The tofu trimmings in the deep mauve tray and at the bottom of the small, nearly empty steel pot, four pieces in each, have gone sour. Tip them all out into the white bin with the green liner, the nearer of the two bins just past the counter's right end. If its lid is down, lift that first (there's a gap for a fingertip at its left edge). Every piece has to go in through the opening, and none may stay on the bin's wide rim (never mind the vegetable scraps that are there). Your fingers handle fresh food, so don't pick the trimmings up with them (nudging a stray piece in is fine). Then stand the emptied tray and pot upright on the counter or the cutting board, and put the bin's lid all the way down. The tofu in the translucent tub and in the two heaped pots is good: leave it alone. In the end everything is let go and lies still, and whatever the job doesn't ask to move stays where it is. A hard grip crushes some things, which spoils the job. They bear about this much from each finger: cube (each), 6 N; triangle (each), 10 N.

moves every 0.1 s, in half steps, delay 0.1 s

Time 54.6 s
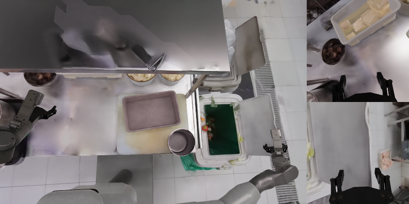C576 R684761256550577539583445502072e580700192 L398693296501574568590529467071e334656205

R442512496498502511500
R429500496499500513500
R427494494499498513500
R432488496499500513500
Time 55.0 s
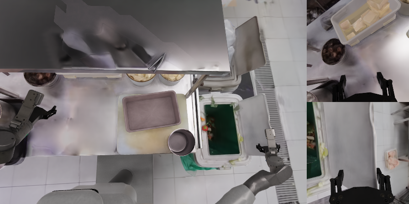C576 R673762256544581539587451501073e577704186 L398693296501574568590529467071e334656205

R432490496499500513500
R430494497501498511500
R430500497501500511500
R430508497499500507500
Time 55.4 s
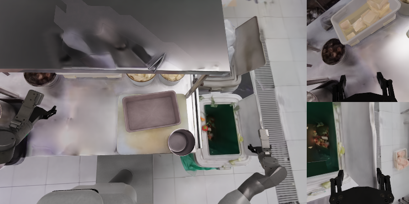C576 R660760256538584539591458502073e574706179 L398693296501574568590529467071e334656205

R432512498
R438520498497500495500
R446526498495502488500
R443540498492502488500
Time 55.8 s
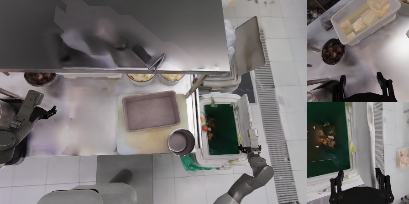C576 R646762255539585537591458501073e567712173 L398693296501574568590529467071e334656205

R442550499492504488500
R449548500491504489500
R451552502493502493500
R455554503494502495500
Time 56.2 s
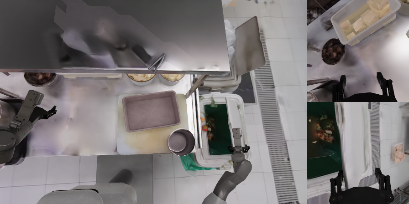C576 R636771254547583530587450501073e559717169 L398693296501574568590529467071e334656205

R453560501494504498500
R460562502494504498500
R465564504494504498500
R473554500
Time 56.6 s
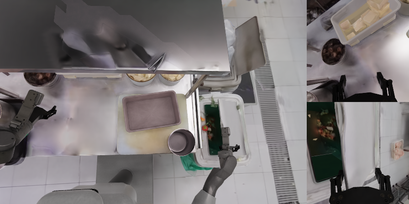C576 R628783254551582526585447501073e553722170 L398693296501574568590529467071e334656205

R479554500496502499500
R483560501494504498500
R483558501493504499500
R487546502
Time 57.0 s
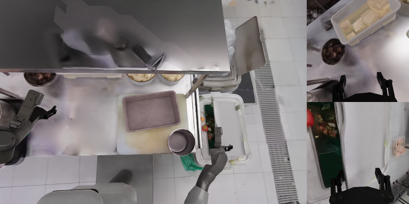C576 R624795254552583521584446502073e548726173 L398693296501574568590529467071e334656205

R483534501
R476526500497502500500
R476494500499500501500
R480462501502498504500e495498485
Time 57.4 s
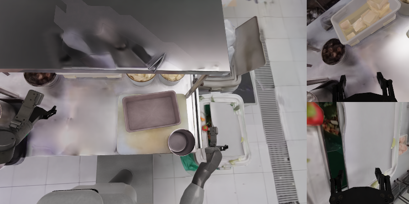C576 R620800254552583519585447502073e545728175 L398693296501574568590529467071e334656205

R493432499507496504500e500490470
R501418499511494502500
R507408495514492502500
R508404497516490500500
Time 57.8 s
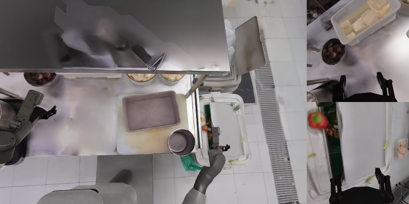C576 R618787255548584526586449502073e546726170 L398693296501574568590529467071e334656205

R508442497508494499500
R504482498
R499500499
hold
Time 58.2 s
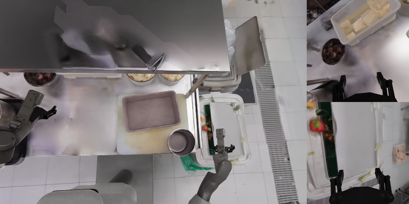C576 R619777255547582532586449502073e547723165 L398693296501574568590529467071e334656205

hold
hold
hold
hold
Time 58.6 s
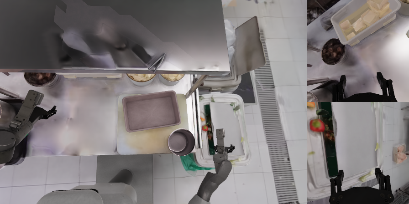C576 R619777254547582532586450502073e547723165 L398693296501574568590529467071e334656205

hold
hold
hold
hold
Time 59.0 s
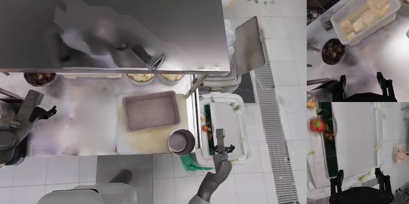C576 R619777254547582532586450502073e547723165 L398693296501574568590529467071e334656205

hold
hold
hold
hold
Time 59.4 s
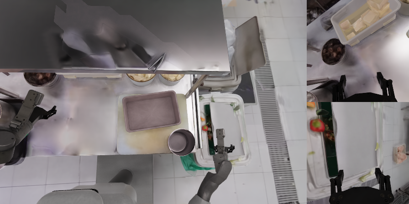C576 R619777254547582532586450502073e547723165 L398693296501574568590529467071e334656205

done
